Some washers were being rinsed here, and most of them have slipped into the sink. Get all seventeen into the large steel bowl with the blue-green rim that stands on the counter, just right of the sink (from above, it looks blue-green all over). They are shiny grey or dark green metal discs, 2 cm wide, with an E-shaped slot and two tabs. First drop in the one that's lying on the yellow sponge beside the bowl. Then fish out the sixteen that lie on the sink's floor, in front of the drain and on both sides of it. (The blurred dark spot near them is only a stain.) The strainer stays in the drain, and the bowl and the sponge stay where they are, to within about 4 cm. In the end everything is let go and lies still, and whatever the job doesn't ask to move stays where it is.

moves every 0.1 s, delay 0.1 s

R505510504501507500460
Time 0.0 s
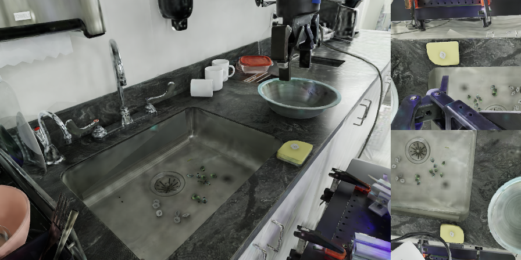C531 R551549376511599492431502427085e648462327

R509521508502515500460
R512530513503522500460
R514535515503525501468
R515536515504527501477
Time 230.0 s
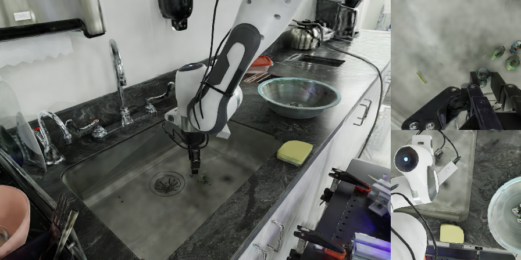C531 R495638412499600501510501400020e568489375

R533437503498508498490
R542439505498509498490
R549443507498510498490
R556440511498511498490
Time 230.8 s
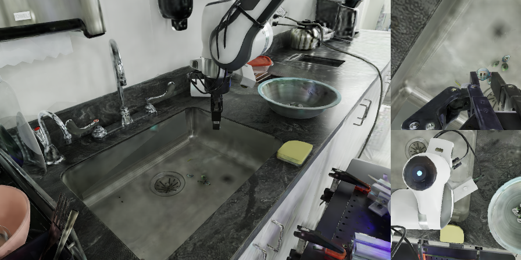C531 R517600424499600501488501401020e593466366

R556459509499508499490
R557463512499510498490
R556465513499511499490
R553469512499511499490
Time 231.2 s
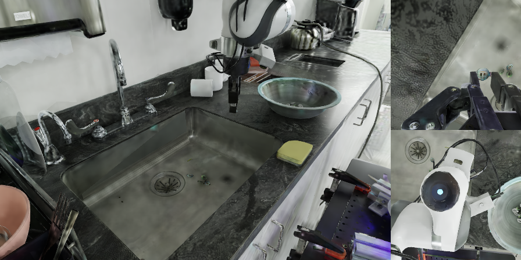C531 R529591428499600501480500402020e603462361

R551473511499511498490
R550477511499512498490
R550479512499512498490
R551482514500512498490
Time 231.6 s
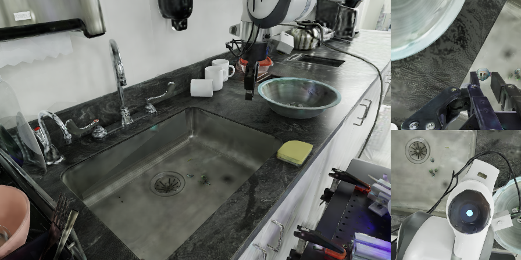C531 R541584434498600500468499405020e612459358

R552484514500511497490
R553488515500511497490
R554491515500511497490
R554495515500511497490
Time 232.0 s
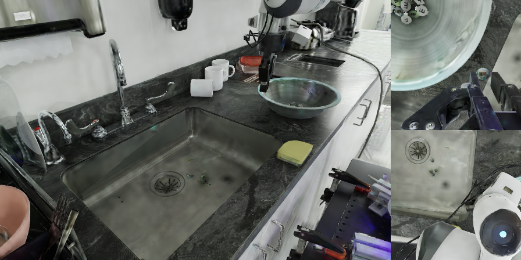C531 R554580439497600499457498410020e618458356

R554498515500511496490
R553503515500511496490
R551507515501511496490
R549513515501511497490
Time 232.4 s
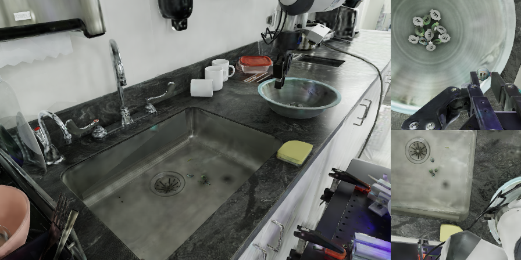C531 R567581445497600499446498416020e621458355

R547517516501511497490
R545523517501512497490
R542528518501512497490
R537532517501511497490
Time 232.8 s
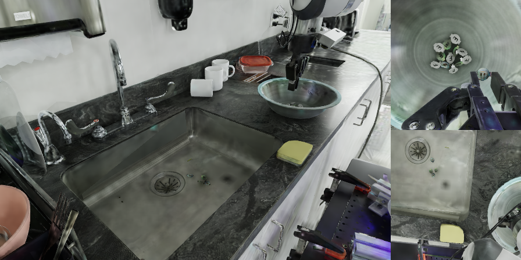C531 R581586449498600499435498424020e621458357

R530531515501509497490
R524528512501508498490
R515520509500506498490
R512517507500505499490
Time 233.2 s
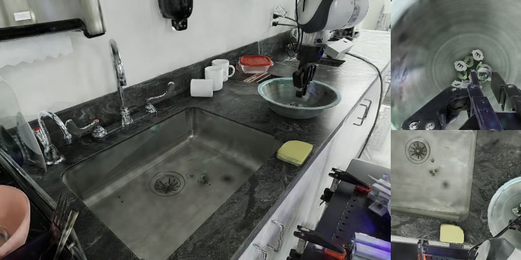C531 R589593453499600500429499429020e619459362

R510515506500504499490
R510514507500504499490
R510513506500504499490
R510512506500503499490
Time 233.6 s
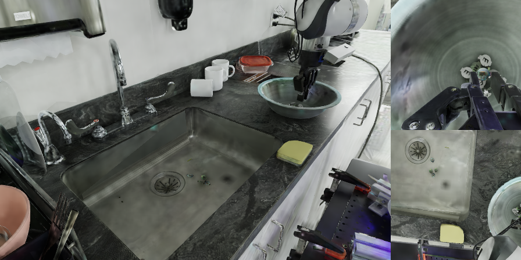C531 R591597454499600500427499432020e617460364

R509511506500503499490
R509511506500503499490
R509511505500503499490
R507508505
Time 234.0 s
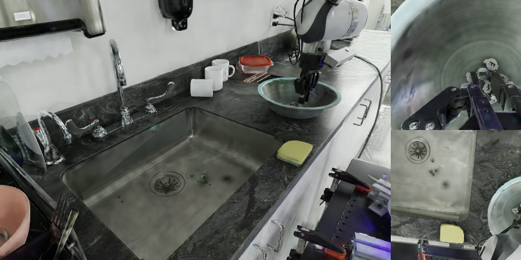C531 R593600454500600500425499434020e616460367

R506506504
R504504504
R503503504
R503502504
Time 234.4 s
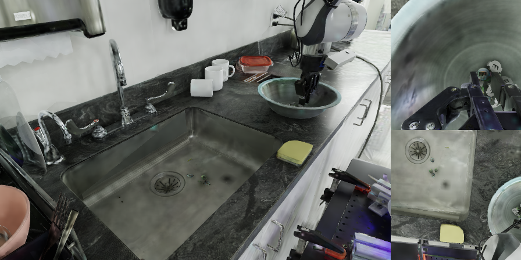C531 R593601455500600500424500435020e616461368

R503502504
R503502503
R502501503
R500501502
R499500502
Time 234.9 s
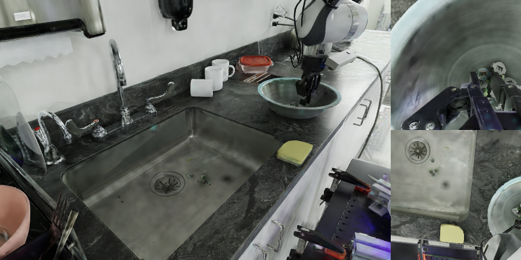C531 R594602455500600500423500436020e615461368

hold
hold
hold
hold
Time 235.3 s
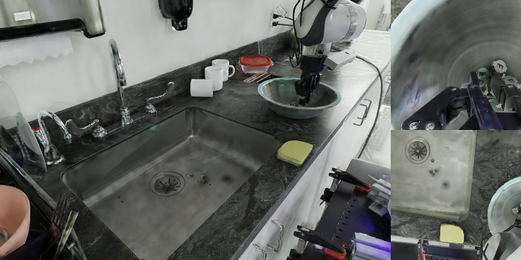C531 R594602456500600500424500435020e615461368

hold
R500495499500500500520
R500490499500500500520
R485471492500503500520
R470453485500506500512
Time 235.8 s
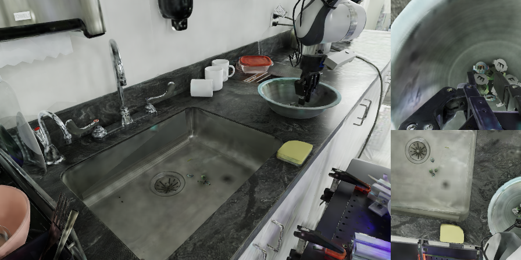C531 R593601456500600500423500436036e616461367

R453443475500508500500
R443439468500509500500
R446451466499509500500
R454464468499510500500
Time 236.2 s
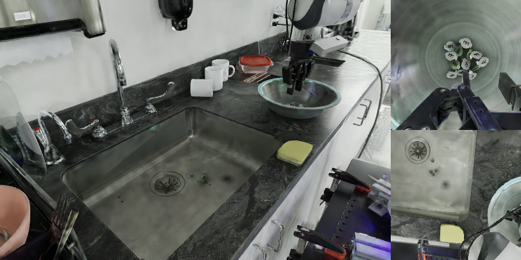C531 R577586451499600501418500443039e619459360

R461477472499510499500
R464486475499511498500
R463491476499510498500
R461494476499510498500
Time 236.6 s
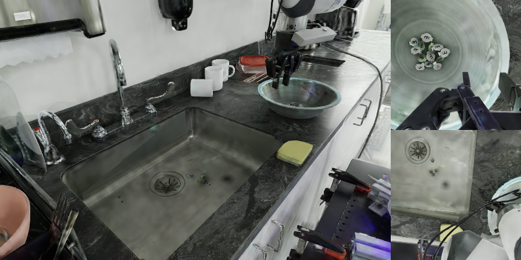C531 R566581445498600501413499451039e620458355

R460498476499510498500
R460501477498511498500
R460506478498511498500
R459509479498511499500
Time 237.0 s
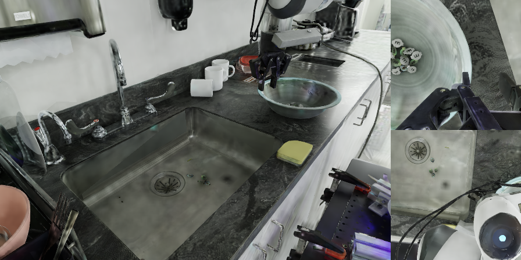C531 R553580439499600502408500461039e617458355

R458513479498511499500
R457515480498511499500
R456518481498511500500
R456520482498511500500
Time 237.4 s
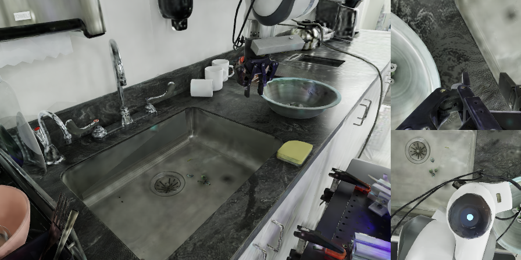C531 R542583432500600501404501471039e612459357

R456522483499511501500
R456523483499511501500
R457525483499512500500
R458526483499512500500
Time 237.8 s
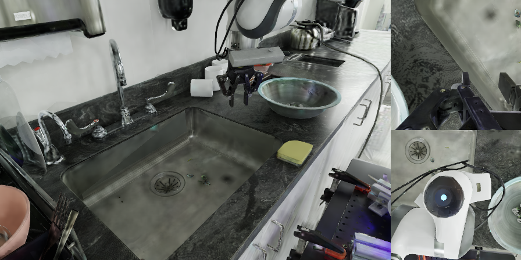C531 R530589427500600501402500481039e605461361

R459527484499512500500
R459528485499511500500
R460530486499511500500
R461531486499511500500
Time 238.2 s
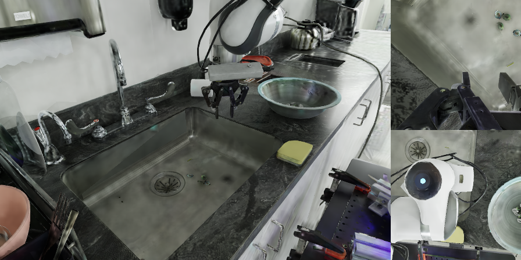C531 R518597422500600500400500492039e597465364

R462533486500511500500
R463534486500511500500
R464535487500511500500
R465536487500511500500
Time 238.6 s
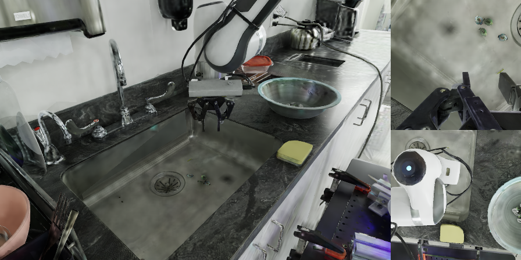C531 R508606417500600500400500503039e588470368

R466538489500511500500
R467539489500511500500
R470541490500511500500
R472542491500511499500
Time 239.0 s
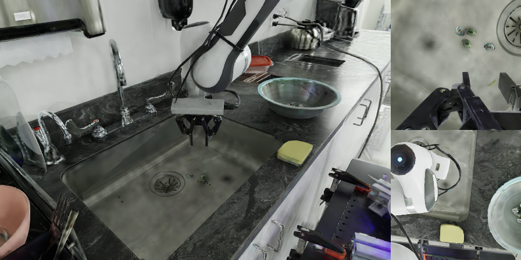C531 R499616413500600500401500514039e578477370

R477545493500511499500
R481544496500511499500
R487534500501508500500
R492530502501505500500
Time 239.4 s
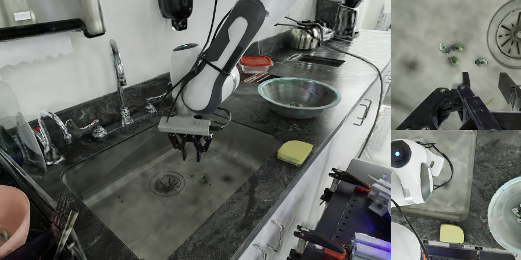C531 R493629410500600499403500524039e570485372

R495525503501503500500
R497522503
R498519502
R498516502
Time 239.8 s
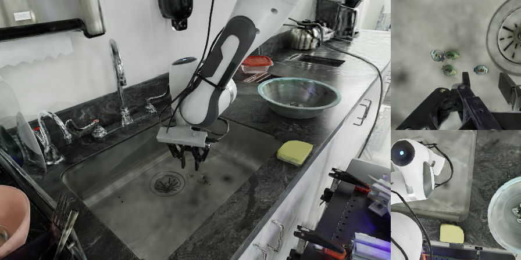C531 R492637410500600499404500527039e566490374

R498514502
R498511502
R498508501
R499508501
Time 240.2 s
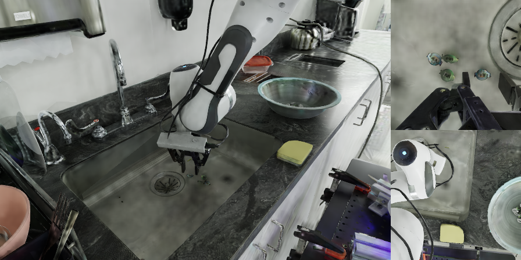C531 R492641411500600499404500527039e564493375

R499508501
R499508501
R499506501
R499504501
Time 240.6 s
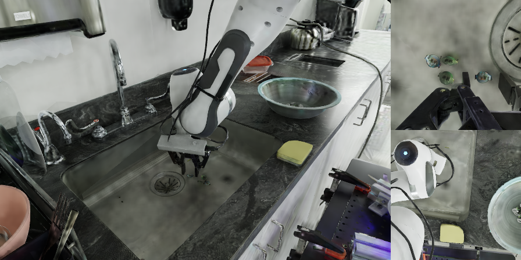C531 R492643411500600499404500527039e563495375

R499502501
hold
hold
hold
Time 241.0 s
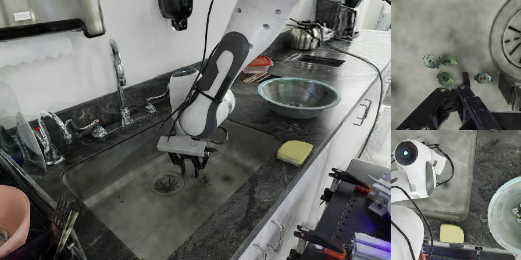C531 R491644411500600499404500528039e563495375

hold
hold
hold
hold
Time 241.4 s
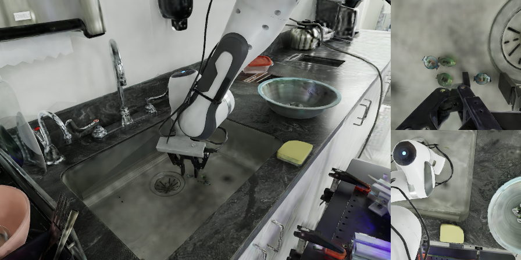C531 R491644411500600500404500527039e562495374

hold
hold
hold
R500500500500499500460
R500500500500499500460
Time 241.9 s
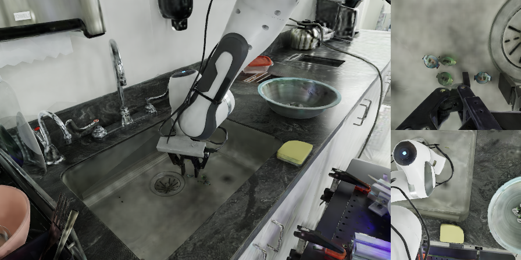C531 R491644411500600500404500528038e562495374

R500500500500499500464
R501500500500499500473
R501500500500499500480
R501500500500499500480
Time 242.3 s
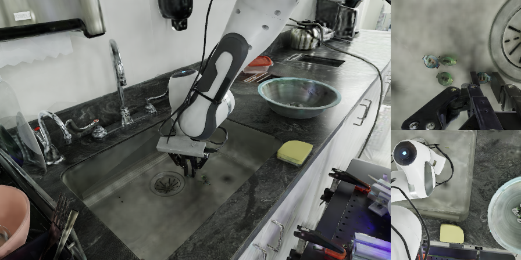C531 R491644411500600500404500527020e562495374

R501500500500499500480
R501500500
R501500500
R501500500
R501500500
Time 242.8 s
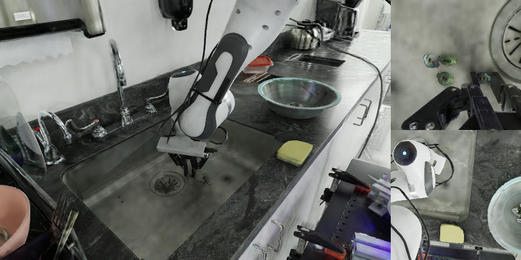C531 R491644411500600500404500527020e562495374

R501485499
R501470500
R506446502
R513426504
R529415509499501498490
R531433506
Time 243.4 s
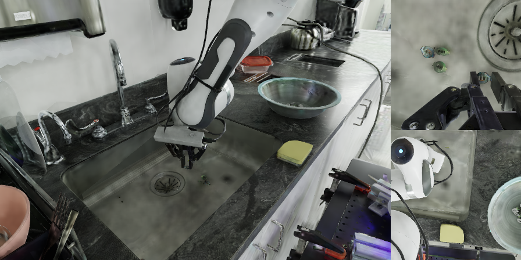C531 R489633413498600501404498527020e566490373

R541435508499501498490
R550441510499501497490
R557439514499501497490
R564437519498501497490
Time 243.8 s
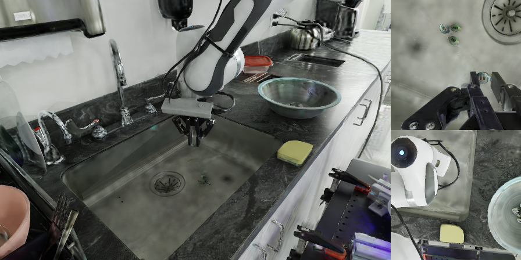C531 R497616418498600501404498528020e577478370

R551452512
R554453512
R549461509
R548465509499501499490
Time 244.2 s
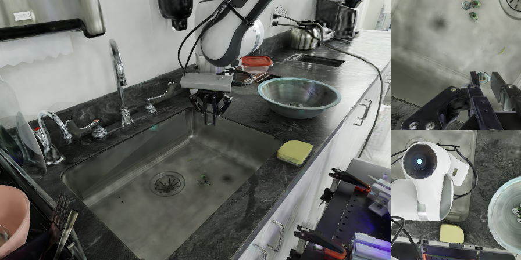C531 R510602426499600501404499528020e588469368

R547467510
R546469510
R546470510
R546471511
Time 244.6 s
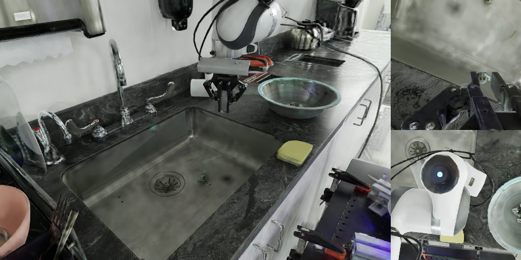C531 R522594432498600501404498529020e597465365

R547473512
R547474512499501498490
R548476513
R548478513
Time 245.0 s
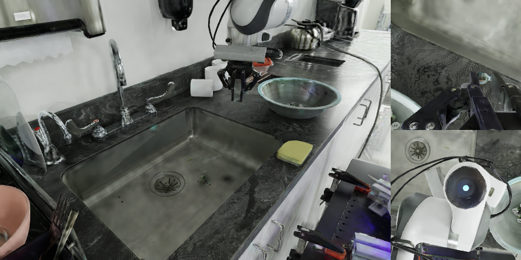C531 R534587439498600501405498530020e604462363

R548480513
R548481513
R548483513
R548485513499501498490
